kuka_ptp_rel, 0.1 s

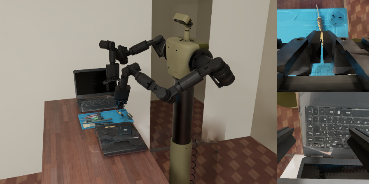R joints -32 58 58 -97 62 128 -47, 406 -348 104, 0 1 -100, 100 -2 0, 76. L joints -139 -113 150 -64 -45 79 25, 427 -114 63, -2 -49 -87, -100 5 0, 3. Camera 941 1679 852, -32 -88 -34, -94 34 0

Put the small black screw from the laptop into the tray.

R: GRIP(77.5)
L: PTP_REL {A1 1.38, A2 -0.34, A3 3.03, A4 -0.02, A5 0.15, A6 -3.81, A7 -2.08}
L: GRIP(0.8)
